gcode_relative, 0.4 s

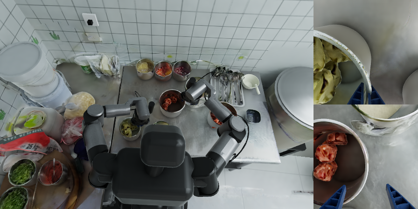R 498 -194 208, 25 7 -97, -32 -94 -15, 55. L 348 124 99, -1 15 -99, 23 -96 -15, 5. Camera -102 -18 1311, 46 2 -89, 5 -100 0

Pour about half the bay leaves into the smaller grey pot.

T1 G91 G1 X0.0 Y0.0 Z0.0 A0.0 B0.0 C0.0 S54.9
T2 G91 G1 X0.2 Y0.7 Z0.4 A0.1 B-0.1 C0.0 S14.9
